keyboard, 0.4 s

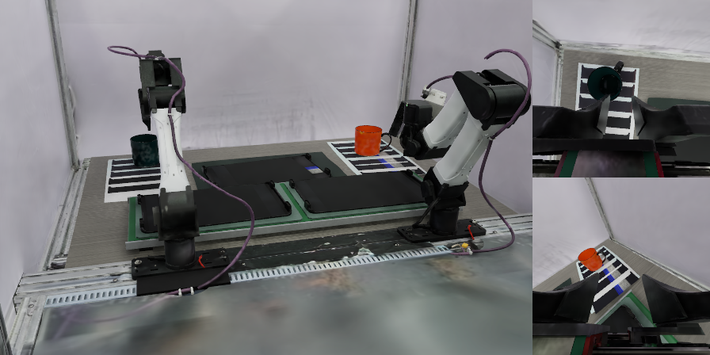R 431 413 1354, 41 0 91, 88 27 -40, 88. L -337 423 1488, -24 66 71, 95 0 32, 42. Camera 565, 0 38 93, 100 0 0

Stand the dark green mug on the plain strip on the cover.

L> a11 f21 w31
